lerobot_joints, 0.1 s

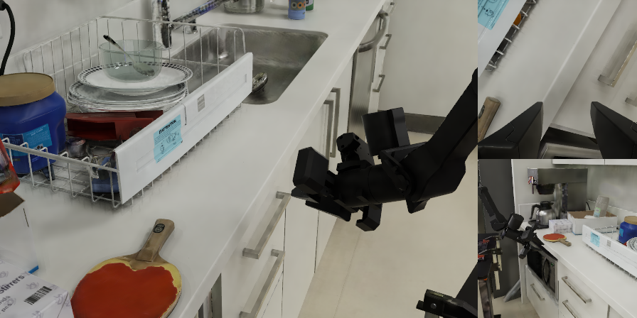R joints -32 115 52 30 -24 34, 453 -195 66, 87 -6 -49, -41 -64 -65, 32. Camera 60 541 571, 51 -72 -46, -81 -58 0
{"j1.pos": -31.6, "j2.pos": 114.8, "j3.pos": 52.3, "j4.pos": 30.2, "j5.pos": -24.1, "j6.pos": 33.9, "grip.pos": 38}

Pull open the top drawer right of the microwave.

{"j1.pos": -34.0, "j2.pos": 129.3, "j3.pos": 60.1, "j4.pos": 39.1, "j5.pos": -24.8, "j6.pos": 43.8, "grip.pos": 37}
